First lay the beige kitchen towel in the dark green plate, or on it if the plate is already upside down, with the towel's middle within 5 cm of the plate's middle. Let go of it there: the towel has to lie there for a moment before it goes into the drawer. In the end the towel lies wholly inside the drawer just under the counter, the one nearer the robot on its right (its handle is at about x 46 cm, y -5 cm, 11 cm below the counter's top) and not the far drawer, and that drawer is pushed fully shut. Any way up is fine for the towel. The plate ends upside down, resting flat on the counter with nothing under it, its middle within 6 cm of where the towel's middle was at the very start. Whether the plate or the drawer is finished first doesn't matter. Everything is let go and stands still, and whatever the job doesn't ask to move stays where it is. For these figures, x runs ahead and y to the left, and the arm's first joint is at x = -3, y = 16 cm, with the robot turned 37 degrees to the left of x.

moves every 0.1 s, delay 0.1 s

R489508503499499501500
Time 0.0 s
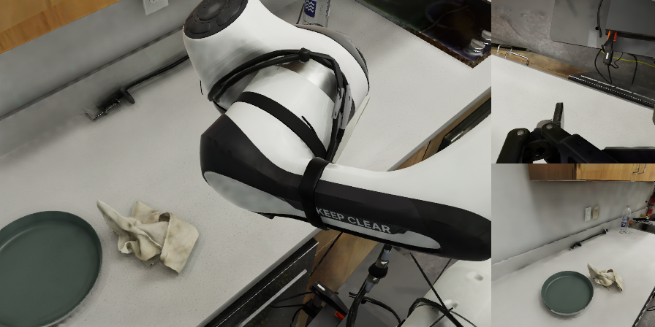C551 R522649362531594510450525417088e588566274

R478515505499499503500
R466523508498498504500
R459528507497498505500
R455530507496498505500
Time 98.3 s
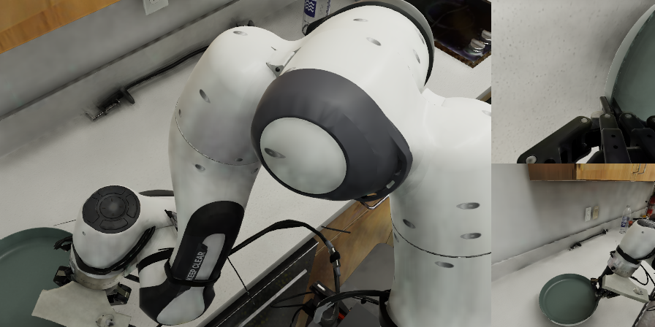C551 R431714346467594505407467517003e524571332

R499496502
hold
hold
R500502499
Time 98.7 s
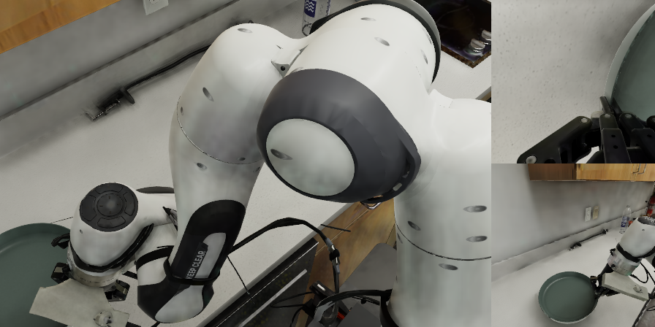C551 R431712346467594506407467517003e526570332

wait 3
R502497501495503499497
R504492502491505497497
R507486505485507496497
R509481507481509496497
R509477508478510496497
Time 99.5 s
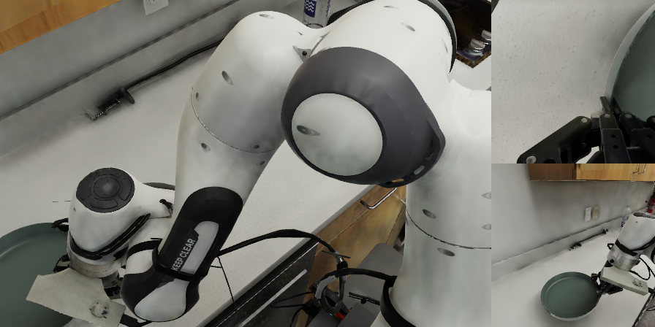C551 R433709347471596499407473526003e531569335

R508474507477510496497
R504470506476511497497
R500466506475511497497
R497463508475512498497
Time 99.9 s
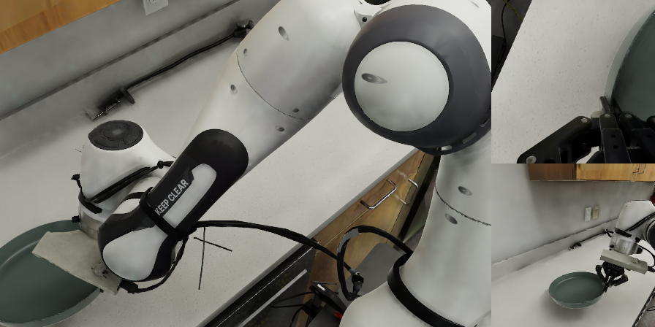C551 R439704348476596484409484539003e542569341

R496462509475512498497
R496461511475512498497
R496461511474512498497
R496462513474513498497
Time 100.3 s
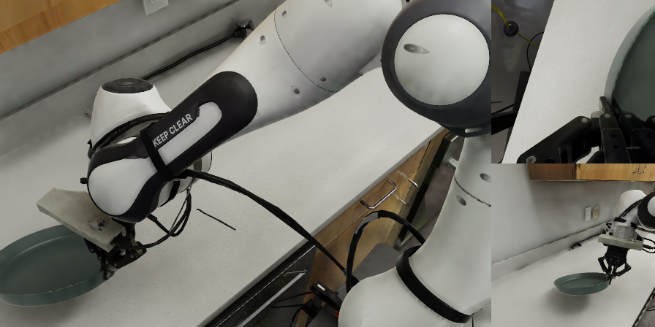C551 R443694350479590462415502553003e552570347

R496462514474513498497
R497464515475514497497
R497464516475514496497
R497466517475515496497
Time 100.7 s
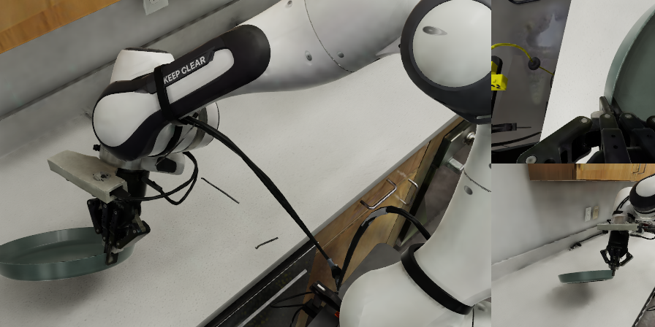C551 R446686352477579444422520560003e558573352

R497469518475515495497
R498472520475515495497
R499475522474515494497
R499476523474515494497
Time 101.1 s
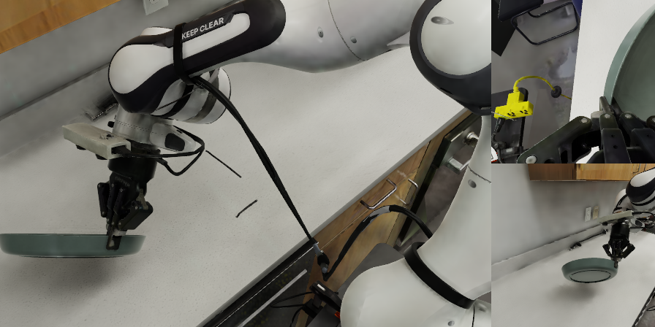C551 R448678354472566430431537562003e562577356

R499477524474515493497
R499477525474515493497
R499478525474515493497
R499480526474515493497
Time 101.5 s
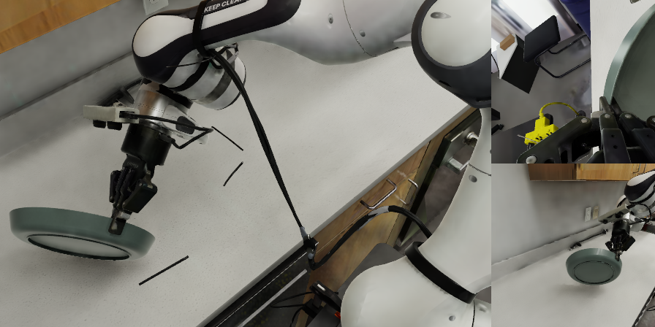C551 R449672358465549420442556559003e566582361

R500483527474514493497
R500486527474514492497
R500488528474514492497
R500491528474514492497
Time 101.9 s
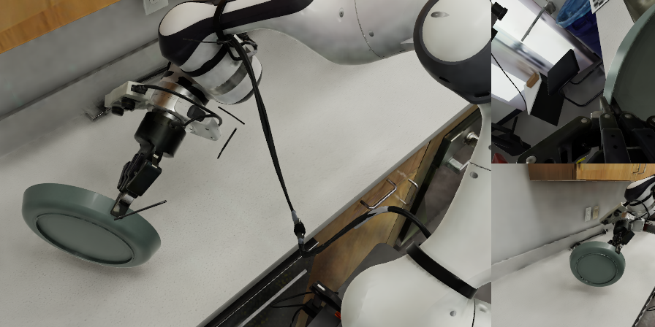C551 R450667361458533416451570552003e569586365

R500493528474514492497
R500495529474513492497
R501497529474513492497
R501500529473513492497
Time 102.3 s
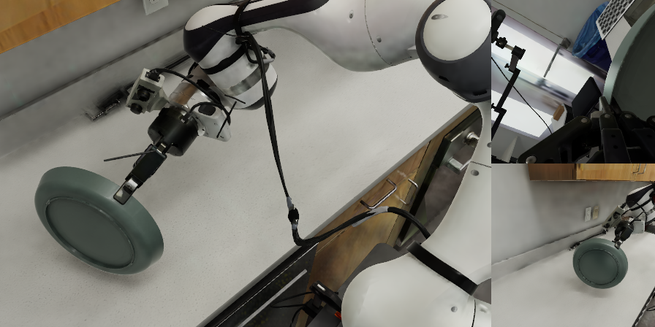C551 R451664367447514416463585537003e572592368

R501502529473513492497
R501505529473513492497
R501507529473512492497
R502511528473512492497
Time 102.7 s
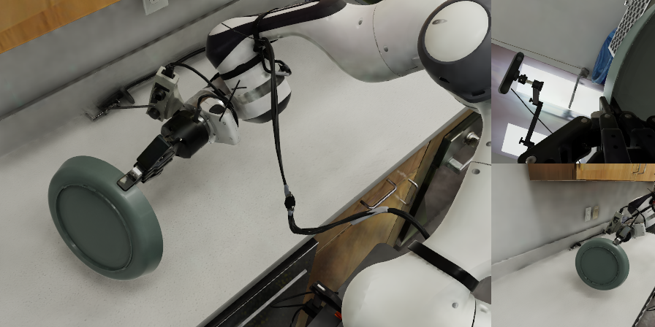C551 R451664374436497423472594520003e576597371

R502515527473512492497
R503518524475510493497
R503519521478509494497
R502519517482507494497
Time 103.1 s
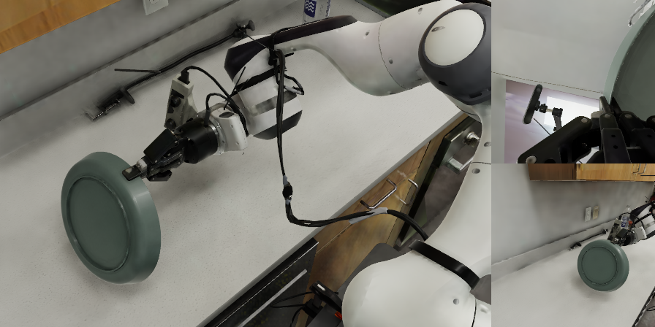C551 R452667380427483433477597500003e578603374

R501515512487505495497
R501515508491503496497
R500515506494502496497
R500517506495501496497
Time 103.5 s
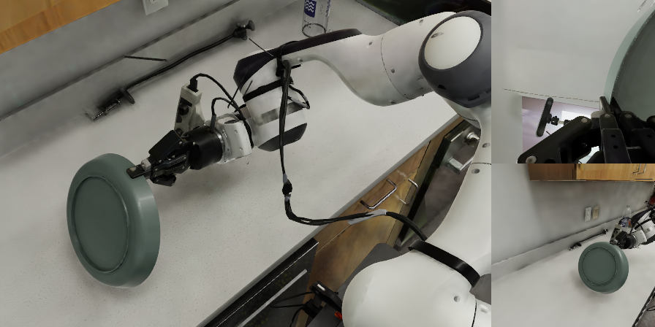C551 R452669383424477439478597491003e580607375

R500519506495501496497
R499520506495501496497
R499520506495501496497
R498518506496501496497
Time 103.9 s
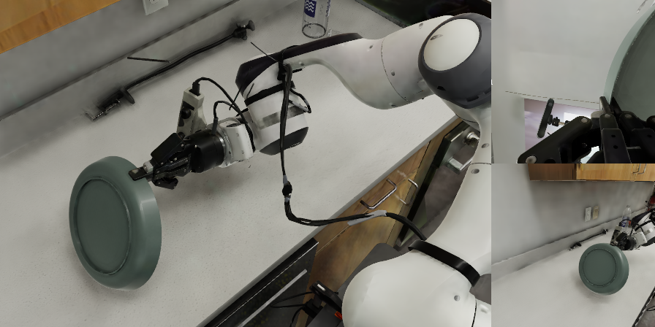C551 R453671383424476440478597489003e580608375

R497515506497501496497
R497513506497500496497
R497513506498500496497
R497513506498500496497
R497513506498500496497
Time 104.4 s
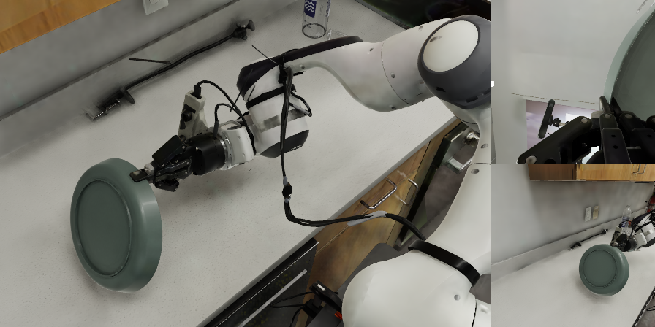C551 R453672383423475441478597488003e581609376

R496511505498500496497
R497508503
R497505502
R499502501
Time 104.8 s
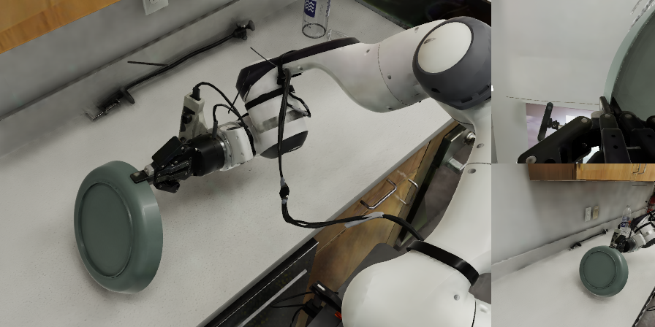C551 R452674384423477441481597486003e580610376

hold
hold
hold
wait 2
R507499504503500497540
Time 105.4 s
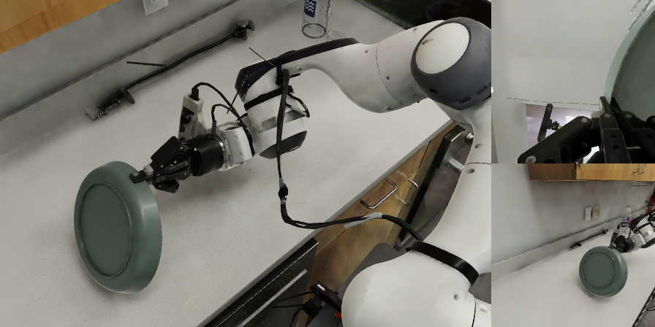C551 R452675385423477441482597486003e579610377

R513498509506500494540
R517500512509500490540
R520504512511500487540
R520509508512499486540
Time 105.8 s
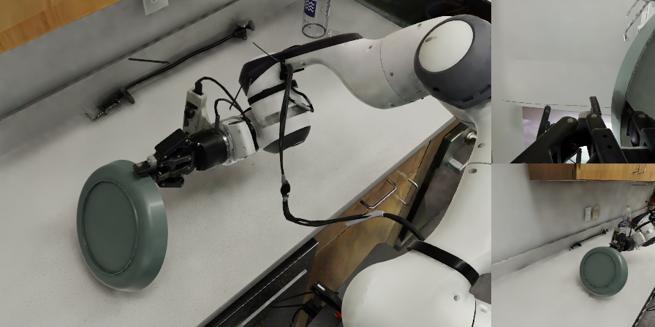C551 R454674388421481442485598488028e580608375

R519513503513498485535
R519521500513497485526
R519527499513497484517
R519533499512498484508
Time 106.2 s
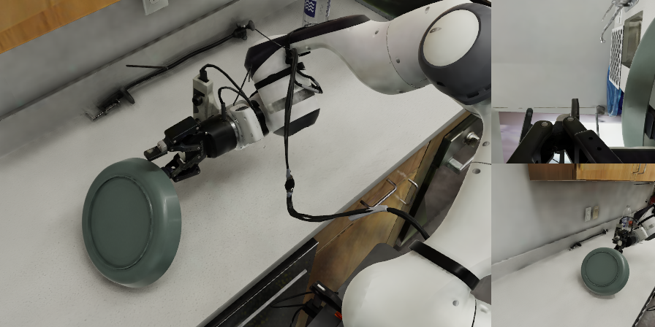C551 R457677393419496441496600498064e579601372

R518535499512498484500
R517536499512498485500
R517537499512497485500
R516537499512497485500
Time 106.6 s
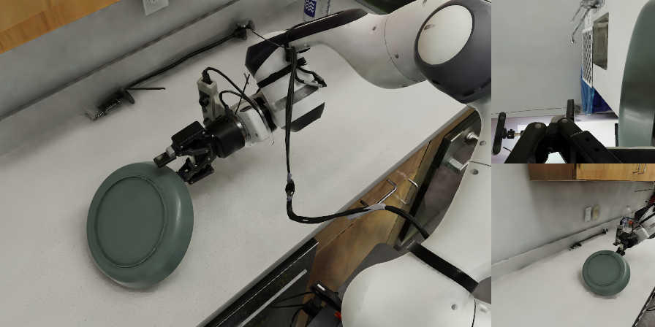C551 R461686395419511442509599507068e576597371

R516537498512497485500
R515538498512497485500
R515538497512497485500
R514538497512497485500
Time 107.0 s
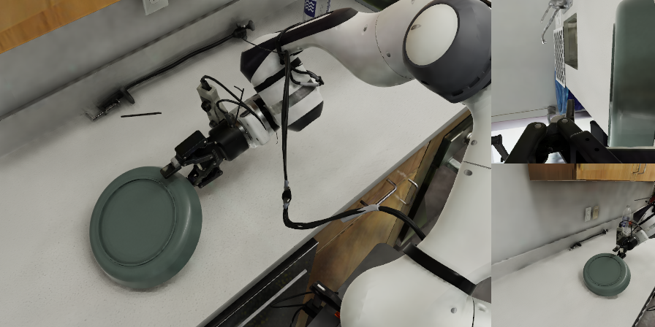C551 R464696397421526444521596516068e573595370

R514538496512497485500
R513539496512497485500
R513539495511497485500
R512535495510497486500
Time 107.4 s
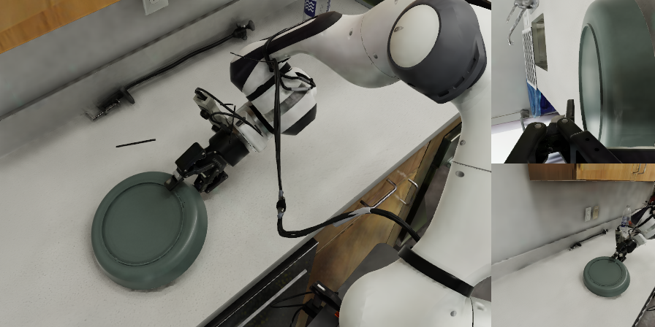C551 R465705398425540447532592524068e569594370

R512531494509497487500
R513524495508497489500
R515519497506498491500
R519512500504498493500
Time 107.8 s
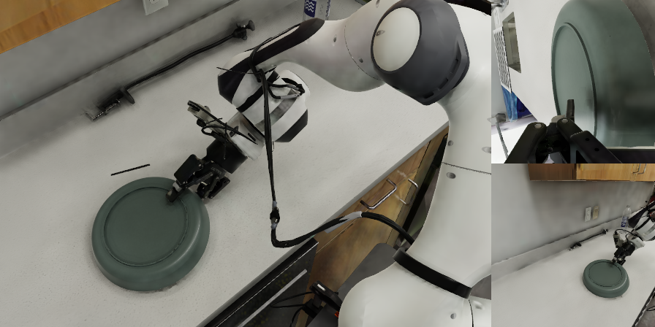C551 R466715399430552450541585531068e564593370

R523508503503498495500
R525506505502498496500
R525504507502497496500
R526501508501497497500
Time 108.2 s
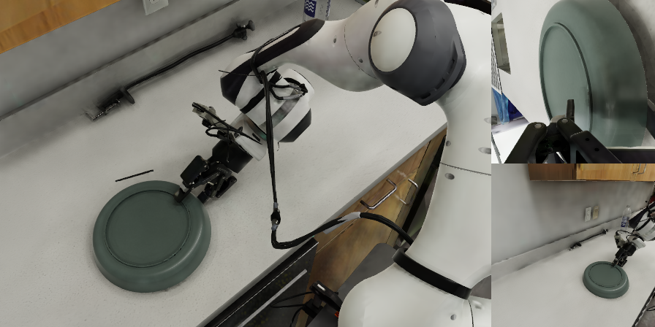C551 R470718401432556452545583533068e564593370

R526499509501497498500
R527495509500496499500
R529491510499496500500
R529483509499496500500
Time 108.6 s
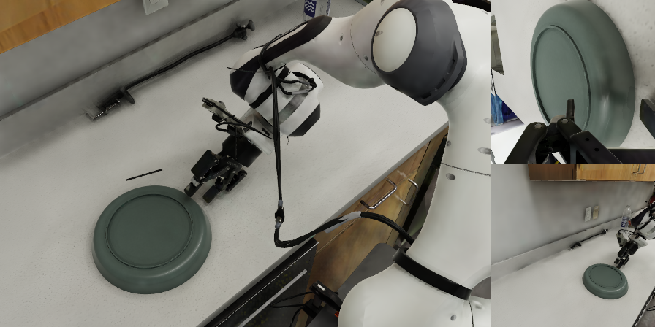C551 R475718406433558454547582534068e565592369

R528475508499496500500
R525464505499496499500
R524456503499496499500
R521451500499496498500
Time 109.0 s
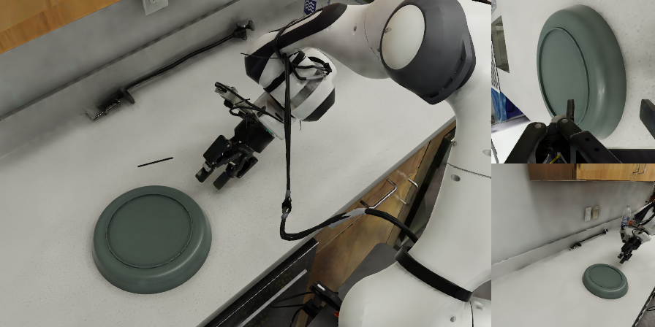C551 R481711411432557453545582534068e567589367

R519449498499497498500
R515464495499497498500
R511479492499498498500
R509492490
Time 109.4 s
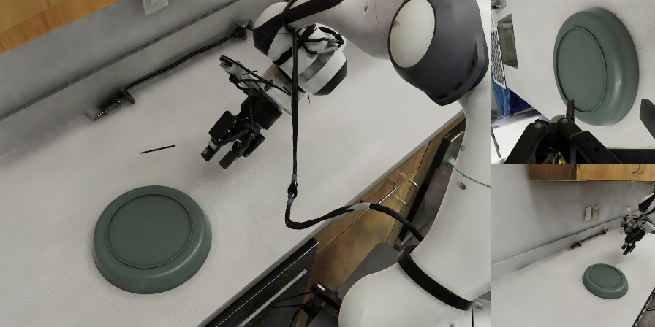C551 R484699413433558453545582536068e567583362

R508500488497498500500
R507502487497498500500
R507502488497498500500
R507502491
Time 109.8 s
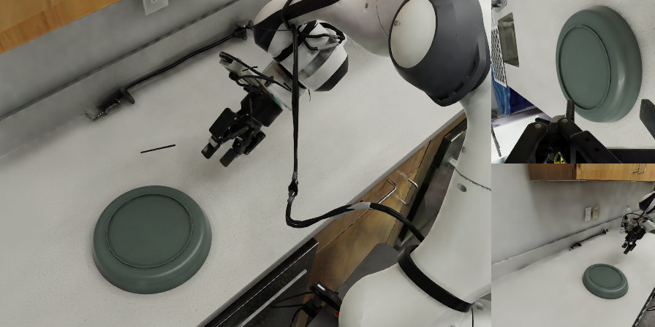C551 R485696412434558452546582535068e566581361

R506501495
R504500498
R502500499
hold
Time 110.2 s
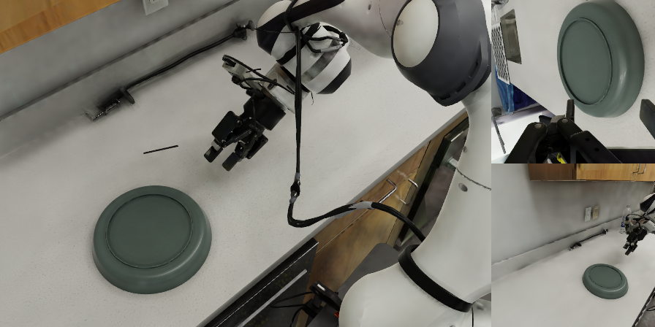C551 R486697411434557451545582534068e567581360

hold
hold
hold
hold
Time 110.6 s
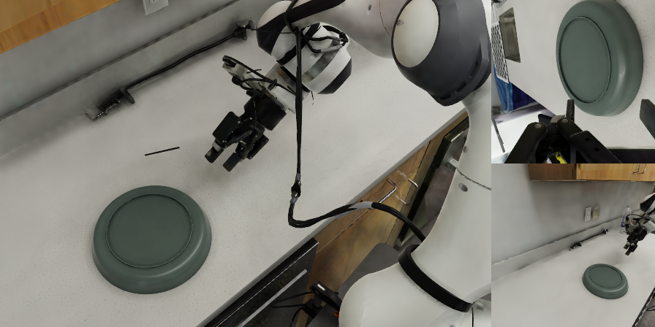C551 R486697410434557450546582534068e567581360

hold
hold
hold
hold
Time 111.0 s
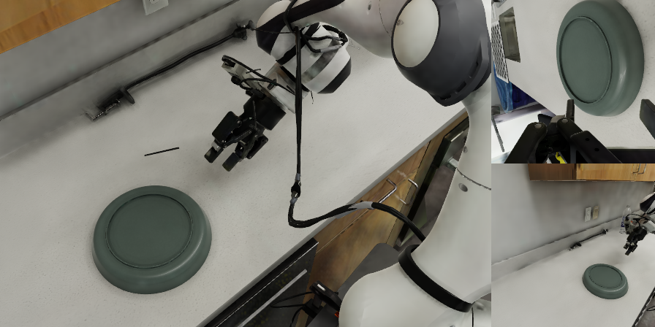C551 R486697410435557450545582534068e567581360

hold
hold
hold
hold
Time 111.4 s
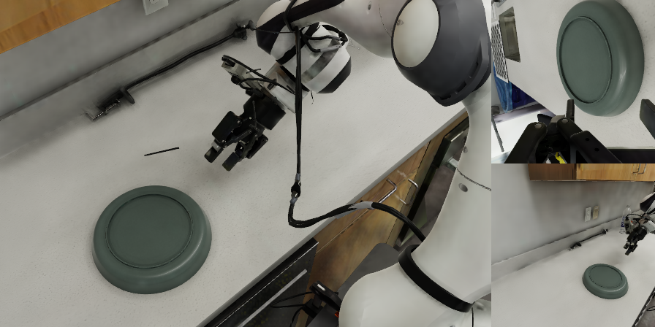C551 R486697410435557450545582535068e567581360

hold
hold
hold
hold
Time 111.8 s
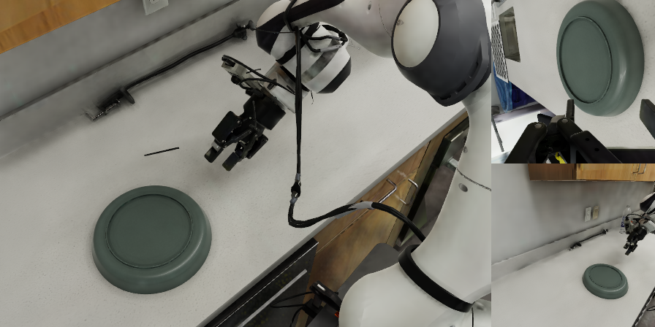C551 R486697410435557450545582535068e567581360

done
